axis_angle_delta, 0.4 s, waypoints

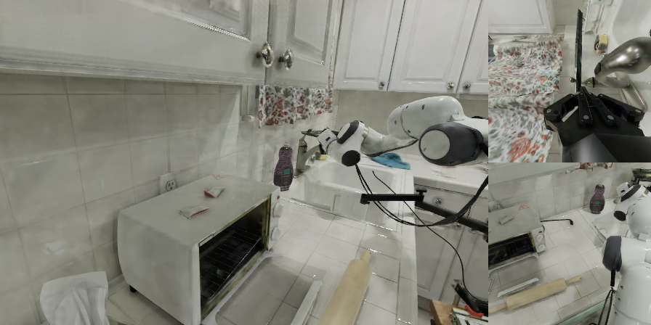R 531 -797 237, 39 -92 2, 1 -2 -100, 4. Camera 484 503 471, 31 -90 -29, -94 -34 4

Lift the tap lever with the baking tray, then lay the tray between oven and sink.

position: -4.6 2.8 1.2; rotation: 0.89 0.41 -0.21 2.9; gripper: 0.0
